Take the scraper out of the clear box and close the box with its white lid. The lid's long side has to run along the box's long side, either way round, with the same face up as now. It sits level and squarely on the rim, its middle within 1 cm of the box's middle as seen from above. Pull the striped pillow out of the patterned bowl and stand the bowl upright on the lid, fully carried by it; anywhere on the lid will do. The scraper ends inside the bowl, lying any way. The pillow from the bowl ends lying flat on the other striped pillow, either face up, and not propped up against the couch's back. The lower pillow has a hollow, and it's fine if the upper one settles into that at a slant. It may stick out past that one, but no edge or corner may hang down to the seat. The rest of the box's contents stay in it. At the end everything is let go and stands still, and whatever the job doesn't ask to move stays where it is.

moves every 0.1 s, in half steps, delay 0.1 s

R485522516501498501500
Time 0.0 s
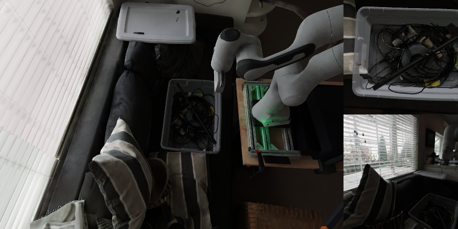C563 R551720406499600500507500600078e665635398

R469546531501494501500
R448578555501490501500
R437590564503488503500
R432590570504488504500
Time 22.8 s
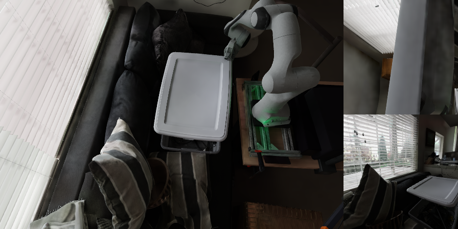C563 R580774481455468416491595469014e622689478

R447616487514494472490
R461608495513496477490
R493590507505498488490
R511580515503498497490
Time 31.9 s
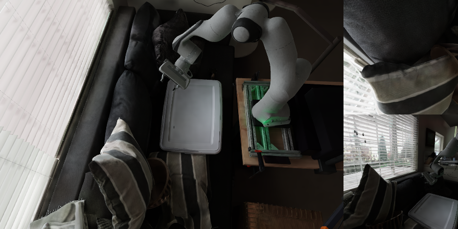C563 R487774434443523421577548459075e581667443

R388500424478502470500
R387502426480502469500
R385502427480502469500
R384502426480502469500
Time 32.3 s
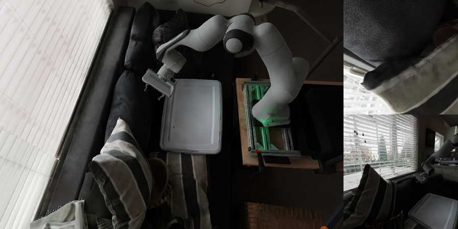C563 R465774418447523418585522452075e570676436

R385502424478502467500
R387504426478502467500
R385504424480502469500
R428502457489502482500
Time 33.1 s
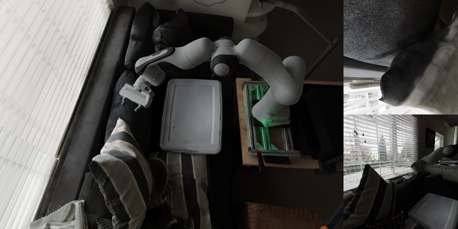C563 R436774399452521415585487449075e558697425

R501502493
hold
hold
hold
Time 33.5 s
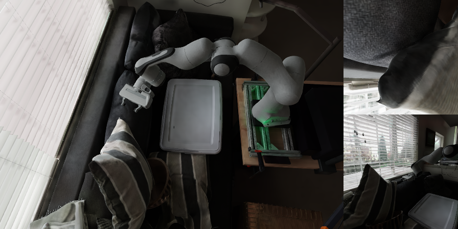C563 R436775399452521415585487449075e558697425

hold
hold
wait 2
R487510488
R474518475500498500500
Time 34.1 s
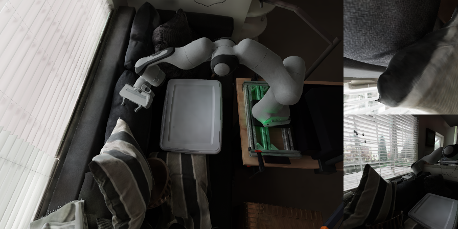C563 R436775398452521415585487449075e558698424

R459528450
R453530439501496499500
R452524433
R455518433
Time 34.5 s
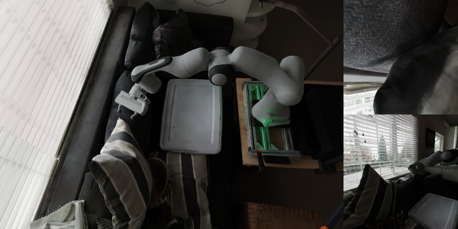C563 R429780388453521414586487450075e555709418

R467514449
R477512463
R488504489
R496502499
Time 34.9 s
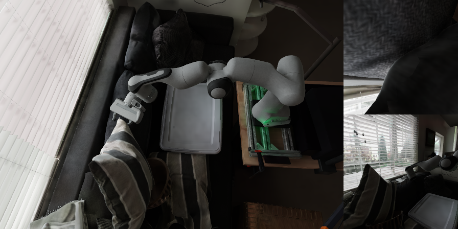C563 R423782378453521414586487450075e554721410

hold
hold
hold
hold
R500500500499500499460
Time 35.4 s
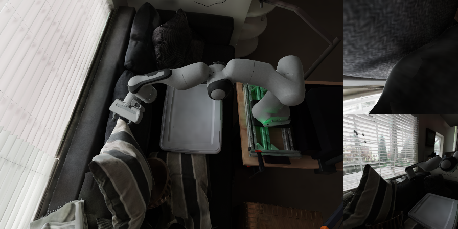C563 R423782378453522414586487450076e555723409

R500500500499500499460
R499500501500500500460
R499502501501500501460
R499500501500500500460
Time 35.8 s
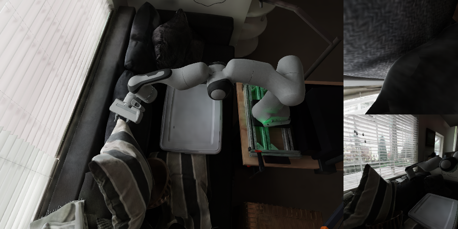C563 R423782378454522414586487451041e555723409

R500500500500502500461
R500500500500502500462
hold
R500486497
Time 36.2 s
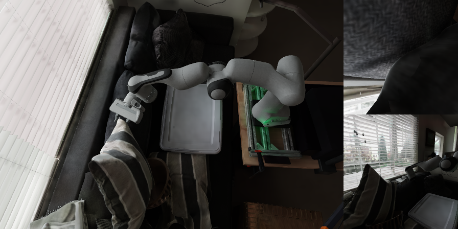C563 R423782378454522414586487450039e554722410

R503470494
R507442490507492504490
R509422487513482506490
R516416485519476509490
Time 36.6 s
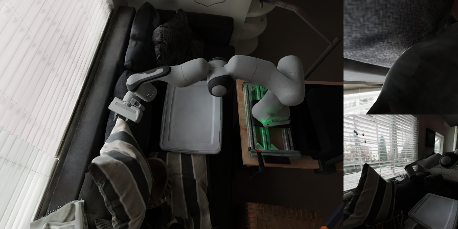C563 R423775377456524414588491452039e554714410

R519422488522476509490
R526418483525482511490
R526410480526488513490
R531408474526494513490
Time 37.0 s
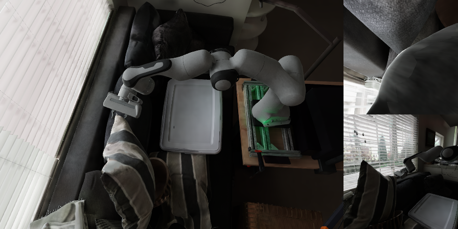C563 R426758373465535413593505465037e555697408

R532410470523498513490
R535416467523500513490
R539418462523498513490
R540420455525498511490
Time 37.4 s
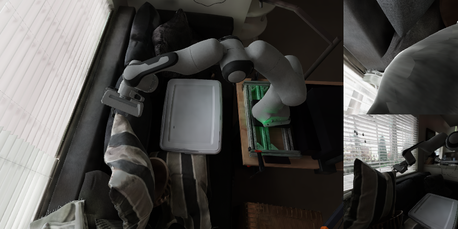C563 R431740365462546419593520468036e562675403

R540422452526500510490
R538426448526502510490
R537430444526500510490
R532436437526502507490
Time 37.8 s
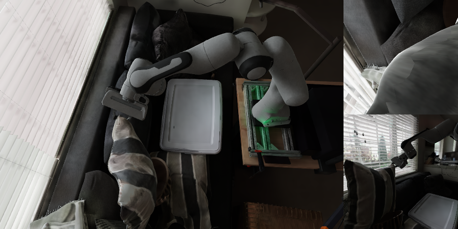C563 R439723354458556428591533474036e571660395

R529442435524504506490
R527442430526504507490
R527444430526504507490
R526446429526504504490
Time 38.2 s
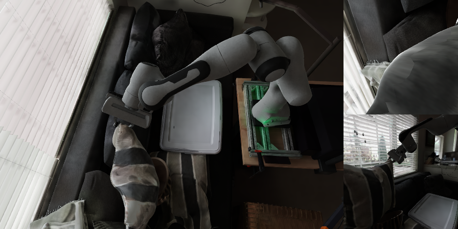C563 R444710339454565439588542479036e580652387

R524446428526504504490
R520444427526504504490
R520444427526504504490
R522440442527498508490
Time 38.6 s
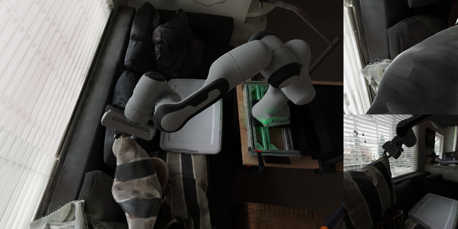C563 R449699323451573453586549486036e586649379

R526432459528490511490
R528432496525480514490
R527438521524474516490
R525448538521470519490
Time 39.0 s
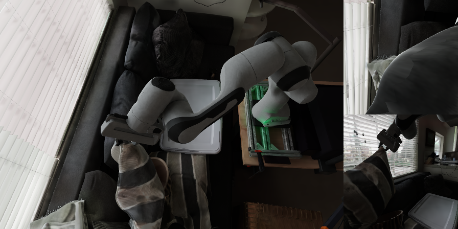C563 R454686315447575461580559505036e591646376

R526454542519470517490
R528454544518468516490
R527450545517468517490
R528448541517468517490
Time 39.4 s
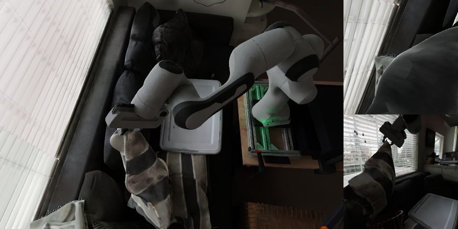C563 R459676323446573460567567531036e597641382

R528450538517468517490
R518472524510482509490
R506490511
R501506499
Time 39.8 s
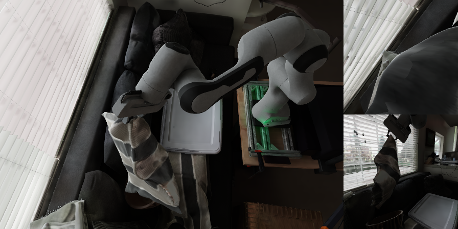C563 R463668329445572457554570547035e602637386

hold
R502494504
R503494505
R502498504
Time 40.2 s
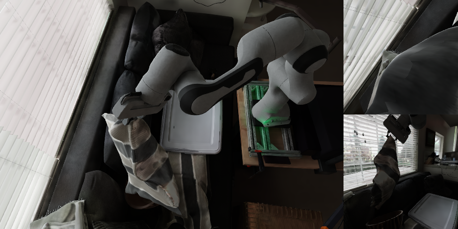C563 R463668328445572457554570547035e602637386

hold
hold
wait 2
R508494534497502503490
R515490570496504507490
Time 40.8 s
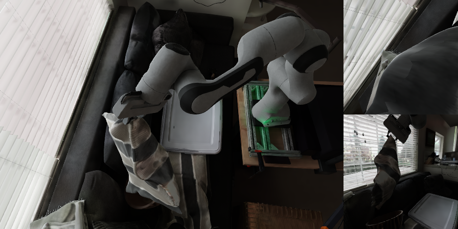C563 R463668329445572457555570547035e603637387

R526482617495506512490
R533482634492508512490
R535480638491510513490
R533482637491508516490
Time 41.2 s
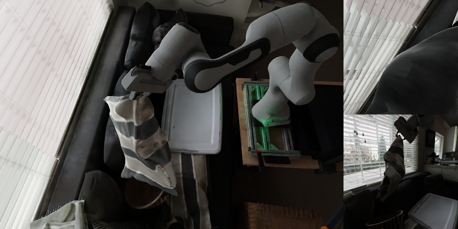C563 R467664353438566458552575540035e613632395

R530484637491508516490
R529486636491508516490
R518498636491508516490
R507508633488508519490
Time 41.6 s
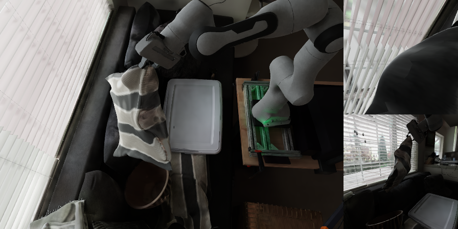C563 R473661382428556459546583532035e624630401

R484536626487506523490
R470550618487504526490
R450570601486502525490
R440576588484502526490
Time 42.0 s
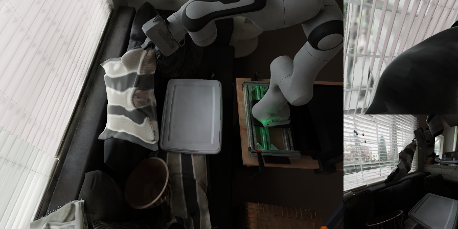C563 R470669408419541458534591523035e621630404

R442584577483502528490
R450592571485502529490
R475606555483500531490
R493614544483502531490
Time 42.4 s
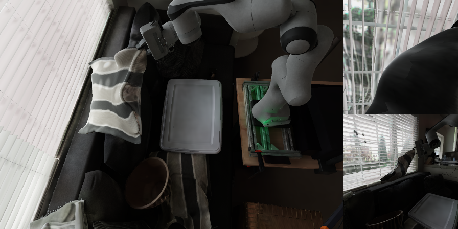C563 R460688424413521456518598512035e605635405

R511622526482502529490
R520622520483502528490
R521618516482502529490
R522616520480502528490
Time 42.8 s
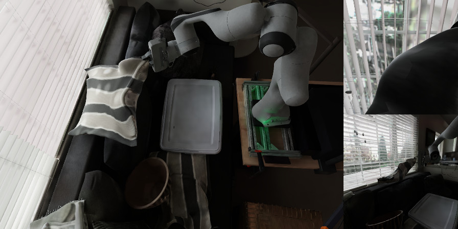C563 R463715430410499456500600500035e591643408

R520612520478504531490
R520608520476504530490
R518602519478504528490
R515594519479502527490
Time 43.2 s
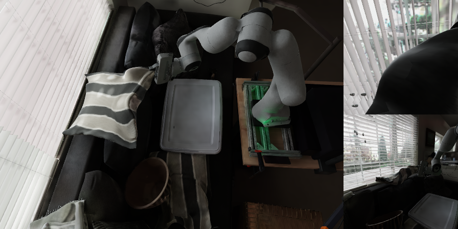C563 R468740434412477460481597485035e576657415

R511578521480504525490
R512574519480504522490
R512564516483502519490
R511556515483500519490
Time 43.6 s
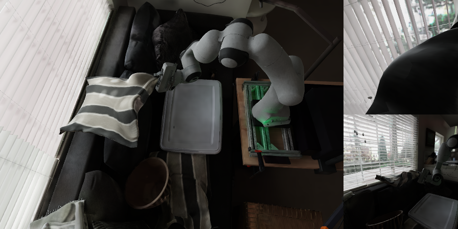C563 R471758437416459465468590472035e565675423

R509556516484502518490
R509560516483502517490
R505536510489502512490
R500512506497502506490
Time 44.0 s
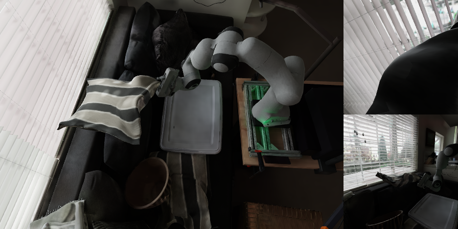C563 R473770440421447471458583462035e561690428

R497494500
R500494500
R504498501
R504500501
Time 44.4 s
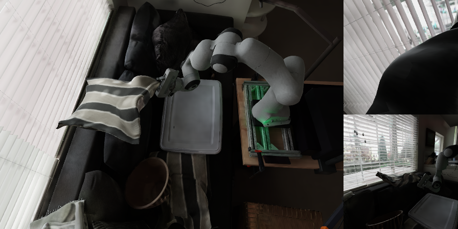C563 R473770440421446471458582462035e561692429

hold
hold
hold
hold
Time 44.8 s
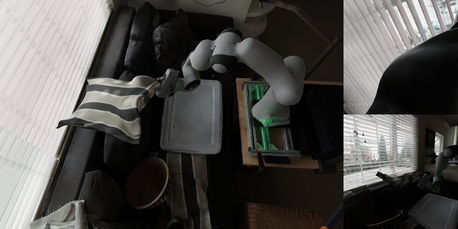C563 R473770440421446472457582462035e561692429

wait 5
R500498500500500500526
R500498500500500500526
R500500500500500500526
R499510499501500496507
R501506499
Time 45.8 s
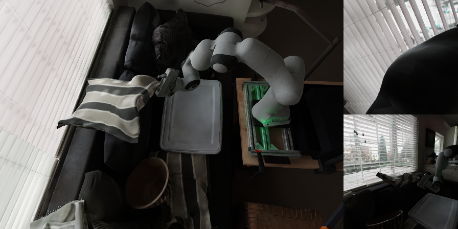C563 R473769440421445472456582462061e561692429

hold
hold
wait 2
R519514506
R536526514
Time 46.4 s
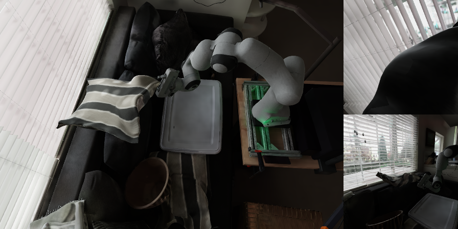C563 R473770440421446472457582462057e561693430

R566544522
R578550524499498499500
R575530482499488480500
R565504440498478463500
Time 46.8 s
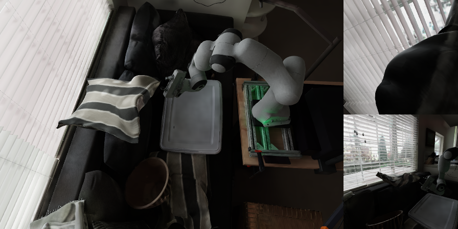C563 R486779443420448471460583461057e562694432

R543474407500474452500
R533468406500476452500
R532474410499476453500
R536476412499476453500
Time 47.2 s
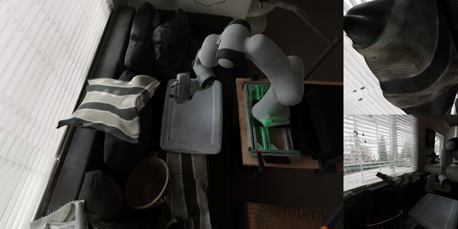C563 R496776426414475456496590456057e565675424

R536476412499474453500
R535472410500474452500
R533474412499474453500
R535474410499476453500
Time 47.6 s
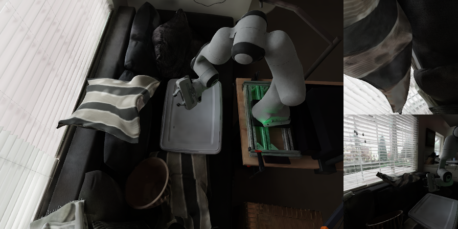C563 R503771407420503440535584458057e575657413

R535476410497476452500
R535476410500476452500
R532476410500476452500
R529478411500476452500
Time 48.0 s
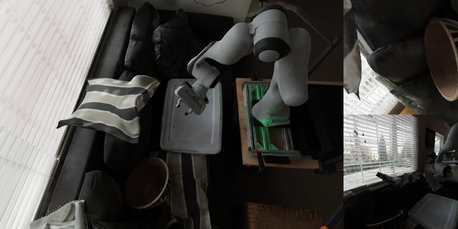C563 R511766388438528427568565467057e588644404

R520488405504476453500
R512494403509476454500
R496508400516478452500
R486516399520480454500
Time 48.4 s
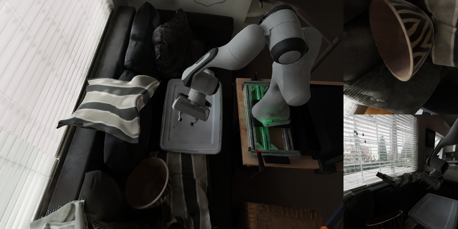C563 R515764368465548420591539483057e594640397

R465532399527482457500
R453546399532482461500
R434562406538484467500
R426568412541486469500
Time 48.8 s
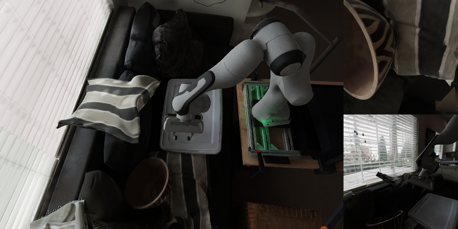C563 R509771347493570429599512502057e587646387

R419570417542488474500
R420570418544488475500
R420570418543488476500
R420570418544488475500
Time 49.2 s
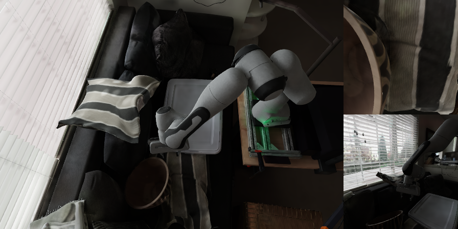C563 R494785329513588454599492512057e575663373

R448542453526492486500
R478512486508498494500
R499492510
R503494505
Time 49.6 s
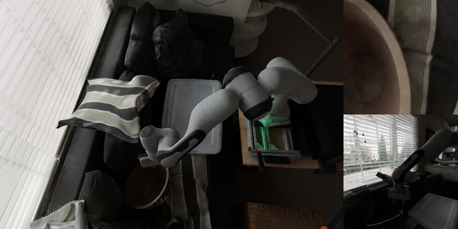C563 R485793321522592469597482514057e569679364

R504504493
R503504494
hold
hold
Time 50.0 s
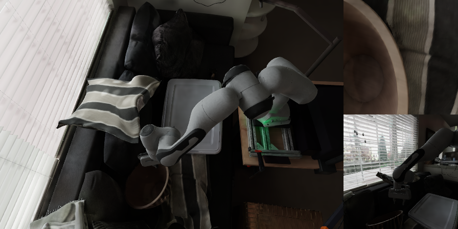C563 R486792321522592468597482514057e569678364

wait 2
R505524491
R511548485
R517576478
R517582475
R516570476
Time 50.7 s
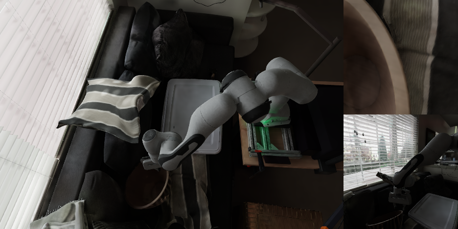C563 R489803318523592468597481514057e568684362

R510558480
R509548481
R509548481
R507530490
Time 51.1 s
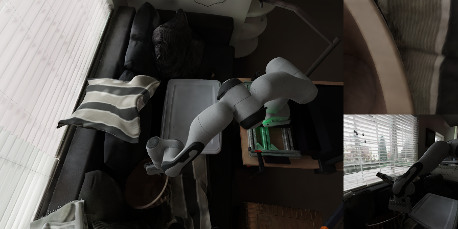C563 R491816314523592468597481514057e567692359

R501508496
R497492500
R499494501
hold
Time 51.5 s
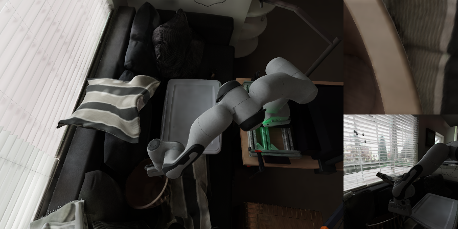C563 R492818313522592468597481514057e567695359

hold
hold
hold
R500500500501502499460
R500500500501502499460
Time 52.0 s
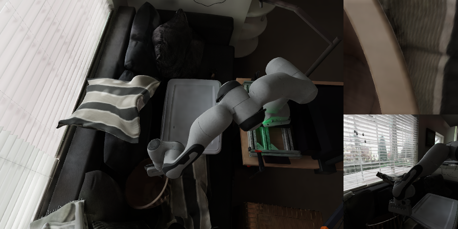C563 R492818313522592468597481514051e567695359

R500500500500500500460
R501500499500500500478
R501500499500500500487
R501500499500500500487
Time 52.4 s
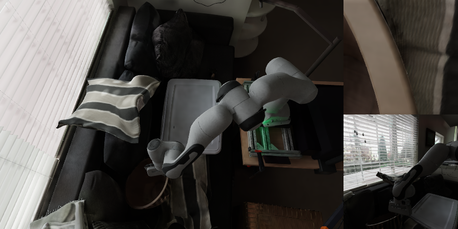C563 R492818313522592468597481513014e567694359

R501500499500500500487
R497484500499496504490
R493466502499490507490
R495440509495482514490
R494422513493478520490
R503430524492474527490
